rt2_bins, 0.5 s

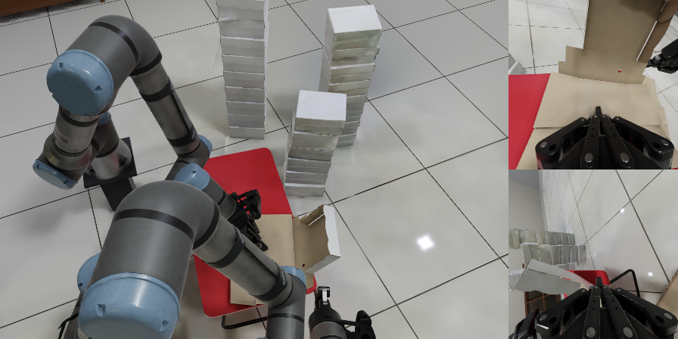R 462 -375 46, 27 74 -62, -21 -58 -79, 1. L 374 -195 17, 49 -37 -79, -28 -92 26, 0. Camera 189 -703 1088, 18 57 -80, 95 -31 0

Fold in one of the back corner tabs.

0 113 132 125 128 128 125 254 128 128 128 128 128 128 255
